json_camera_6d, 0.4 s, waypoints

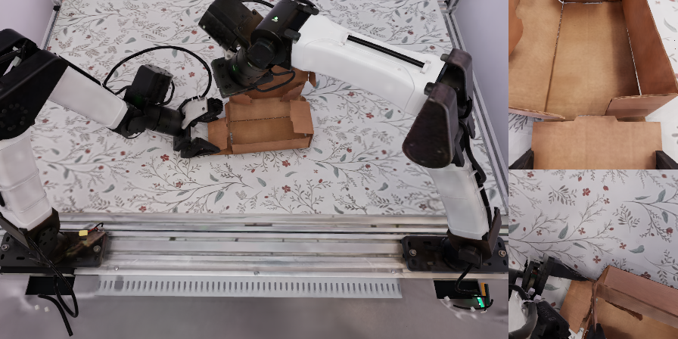R -46 -174 741, -31 3 95, 89 -34 30, 0. L -92 -80 854, 81 20 55, 8 89 -44, 81. Camera 750, 2 -45 -90
{"right": {"position": [-0.046, -0.174, 0.741], "rotation": [-0.334, -0.940, -0.075, 0.891, -0.340, 0.301], "gripper": 0.000}, "left": {"position": [-0.092, -0.080, 0.854], "rotation": [0.581, -0.404, -0.706, 0.083, 0.893, -0.443], "gripper": 0.081}}

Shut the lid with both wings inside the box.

{"right": {"position": [-0.045, -0.181, 0.738], "rotation": [-0.307, -0.946, -0.099, 0.901, -0.323, 0.288], "gripper": 0.000}, "left": {"position": [-0.092, -0.080, 0.854], "rotation": [0.581, -0.405, -0.706, 0.083, 0.893, -0.443], "gripper": 0.070}}
